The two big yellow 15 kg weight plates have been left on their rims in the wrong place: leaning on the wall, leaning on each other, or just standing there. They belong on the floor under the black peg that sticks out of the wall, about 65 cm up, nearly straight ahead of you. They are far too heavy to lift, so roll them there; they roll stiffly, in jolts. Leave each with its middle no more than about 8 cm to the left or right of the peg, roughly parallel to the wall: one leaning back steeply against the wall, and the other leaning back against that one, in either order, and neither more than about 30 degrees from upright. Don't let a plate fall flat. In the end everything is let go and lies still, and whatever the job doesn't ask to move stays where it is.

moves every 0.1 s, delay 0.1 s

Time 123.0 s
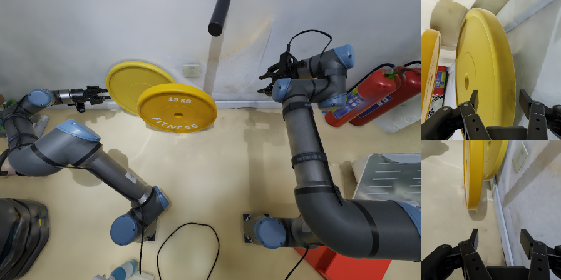C566 R552651385435571527514476596061 L351699413583538540453511588060

L512504506
L511504505
L509503504
L507502502
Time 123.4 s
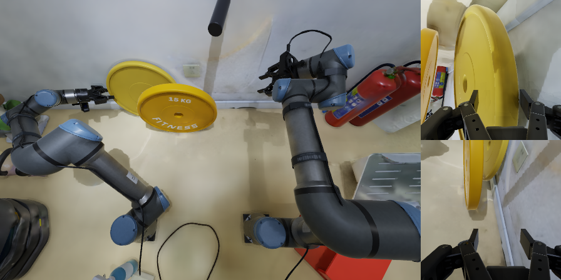C566 R552651385435571527514476596061 L355701415583538540453511588060

L505500500
L503499498
L502498498
L500499498
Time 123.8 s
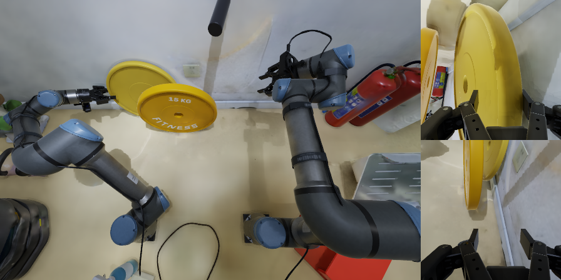C566 R552651385435571527514476596061 L356702415583538540453511588060

L499499498
L498499497501501500500
L497498497
L497498496502501500493
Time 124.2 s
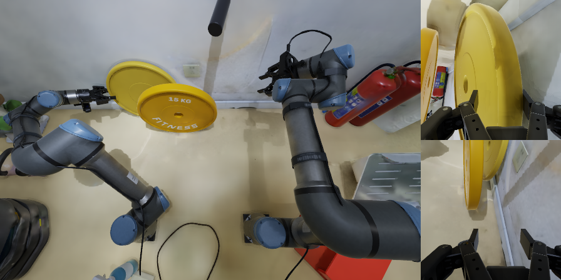C566 R552651385435571527514476596061 L356701415584538540454510588061

L497499497502501500493
L497500495503502499490
L498500495502503499500
L498501495503503499492
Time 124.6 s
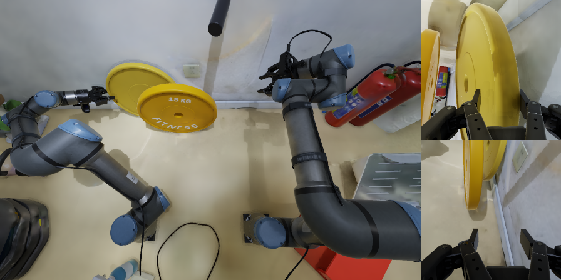C566 R552651385435571527514476596061 L355701413584537539455507589052

L499501495503503500500
L500501493504505500500
L503502491504506500500
L503502491505507499500
